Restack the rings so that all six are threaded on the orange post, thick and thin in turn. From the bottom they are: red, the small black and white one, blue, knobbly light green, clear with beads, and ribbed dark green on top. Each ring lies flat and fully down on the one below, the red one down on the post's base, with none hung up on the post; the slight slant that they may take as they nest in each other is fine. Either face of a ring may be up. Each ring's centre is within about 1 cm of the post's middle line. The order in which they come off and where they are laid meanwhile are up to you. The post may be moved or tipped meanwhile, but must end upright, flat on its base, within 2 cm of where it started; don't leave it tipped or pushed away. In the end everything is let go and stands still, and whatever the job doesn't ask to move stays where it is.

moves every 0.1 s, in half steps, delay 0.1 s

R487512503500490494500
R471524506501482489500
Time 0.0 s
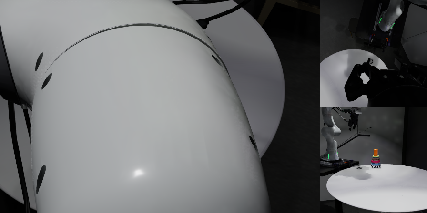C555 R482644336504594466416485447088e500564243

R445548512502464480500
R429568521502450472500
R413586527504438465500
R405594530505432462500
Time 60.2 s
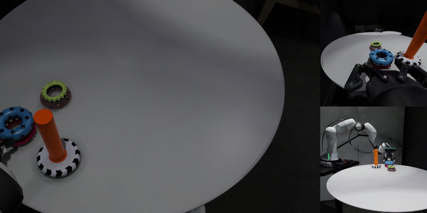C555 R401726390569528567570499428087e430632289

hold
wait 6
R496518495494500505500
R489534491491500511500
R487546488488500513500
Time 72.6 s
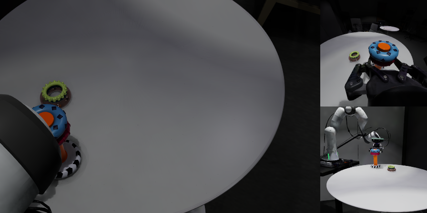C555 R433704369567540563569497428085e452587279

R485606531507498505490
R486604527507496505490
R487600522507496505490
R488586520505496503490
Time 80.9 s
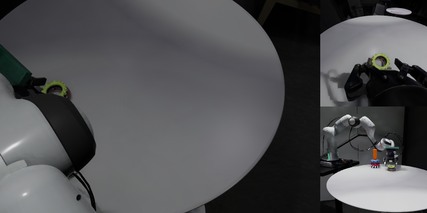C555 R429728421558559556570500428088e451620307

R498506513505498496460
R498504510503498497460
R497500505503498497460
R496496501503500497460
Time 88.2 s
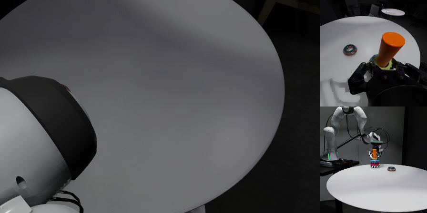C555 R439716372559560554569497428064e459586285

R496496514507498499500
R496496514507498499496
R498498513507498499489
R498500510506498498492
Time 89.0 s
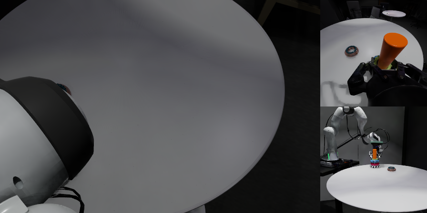C555 R438716374558558557570499429067e458586285

hold
hold
hold
R503498500500502500520
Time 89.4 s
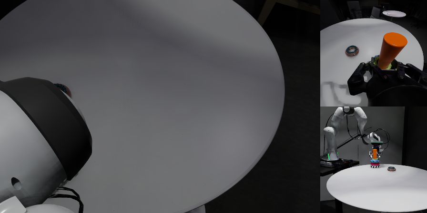C555 R438716374558557557570500429067e458587285

R503498500500502500520
R503498500500502500517
R503500497500502500508
R503500497
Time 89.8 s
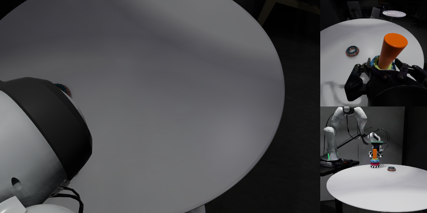C555 R438715374558557558570500429087e458587285

R505500496
R503500497
R503500497
R502500496
R502500496
R502502496
R502502496
R502502496
R502502496
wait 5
R482496481
R463492463
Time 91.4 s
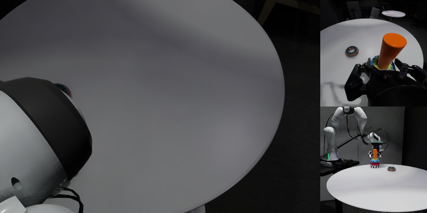C555 R438715374559557557570500428087e457587285

R429484432
R400476409
R392470465505498496500
R395466531508498494500
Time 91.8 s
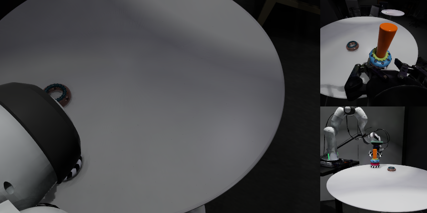C555 R429715364559558556569499428087e455587283

R428478616509498492500
R457496672508500491500
R480512705507500489500
R486518719508498488500
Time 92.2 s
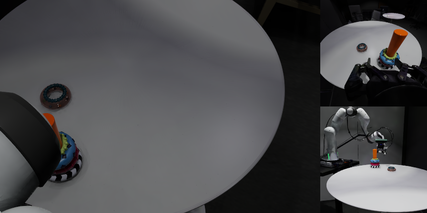C555 R419710375560554558569501428087e450592285

R486540713510496487500
R484558704511494485500
R489598664511494485500
R496630629511492485500
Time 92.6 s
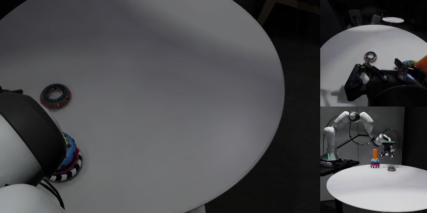C555 R421714402564550559567500426087e446608296

R497628589510492487500
R493610569508490491500
R483564551509490495500
R476524543509490498500
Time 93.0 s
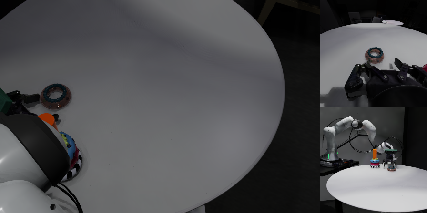C555 R425733411567545559567497426087e443627303

R474498538507490499500
R477488532506490500500
R481488527504492499500
R484492524504492499500
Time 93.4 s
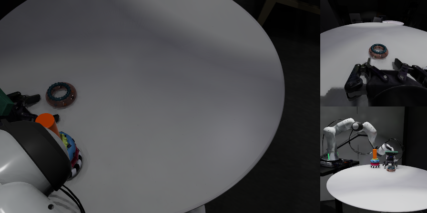C555 R424735413567544560567499426087e442632303

R488498520503492497500
R490502513502494499500
R494504508
R495502504
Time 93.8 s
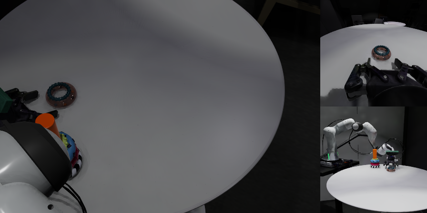C555 R422735416565542563569500428087e442633304

R496498501
R497498500
R497498497
hold
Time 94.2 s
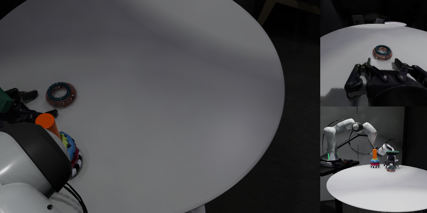C555 R422735417565542563570500428087e442634304

hold
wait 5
R507500499
R513502502
R519502507
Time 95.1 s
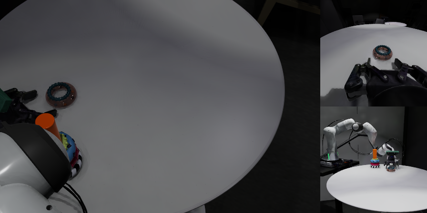C555 R422735417565542563570500429087e442634303

R526506512
R526506512
R529508512
R526508512
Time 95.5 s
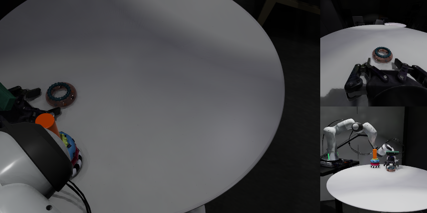C555 R424735418565541564570500428087e443634304

R523506512
R522506513
R522504513
R520504514
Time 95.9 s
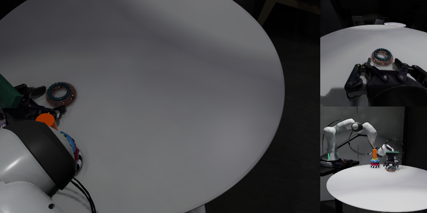C555 R427735420566541563569500428087e444634305

R520504514
R519504516
R520504517
R517504517
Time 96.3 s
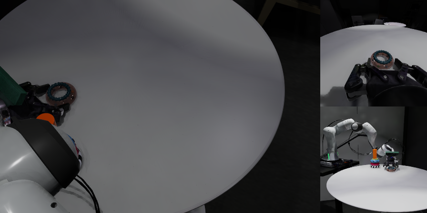C555 R430735422566542563569500428087e445634306

R517504517
R513504515
R510502512
R506502510
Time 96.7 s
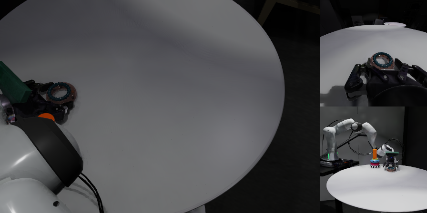C555 R432735424566542563569500428087e445634306

R504502507
R502502506
R502502506
R502502506
R502504506
R503504503498498501460
